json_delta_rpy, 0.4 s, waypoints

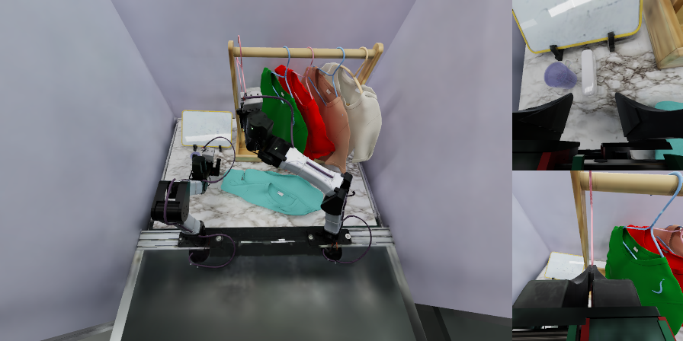R 386 64 448, 99 13 6, 13 -99 3, 4. L 387 298 46, 89 -2 -46, -11 -98 -18, 90. Camera -165 44 952, 49 -1 -87, -2 -100 0

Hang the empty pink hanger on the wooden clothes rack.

{"right": {"position": {"x": -101.0, "y": -133.0, "z": -14.0}, "rotation": {"roll": 3.1, "pitch": -9.8, "yaw": 18.7}, "grip": 0.00}, "left": {"position": {"x": 0.1, "y": 0.0, "z": 0.1}}}
